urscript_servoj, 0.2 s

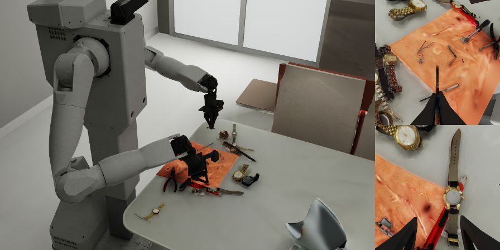R joints -10 -40 38 117 -84 -54 -47, 481 -96 70, 42 29 -86, 36 -92 -13, 53. L joints -20 46 -2 -118 25 40 45, 404 219 100, 30 -71 -64, -78 -57 26, 5. Camera 910 -1437 1292, -29 77 -56, 93 35 0
servoj([-0.1658, -0.7041, 0.6576, 2.0396, -1.4581, -0.9491, -0.8186]) # right
rq_move(106) # right
servoj([-0.3408, 0.7950, -0.0432, -2.0558, 0.4321, 0.6997, 0.7931]) # left
rq_move(242) # left

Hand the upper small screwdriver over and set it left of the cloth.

servoj([-0.2909, -0.7133, 0.7770, 2.0012, -1.6127, -0.9402, -1.0328]) # right
rq_move(95) # right
servoj([-0.3077, 1.0694, -0.1294, -2.0504, 0.2593, 0.7038, 0.8531]) # left
rq_move(255) # left
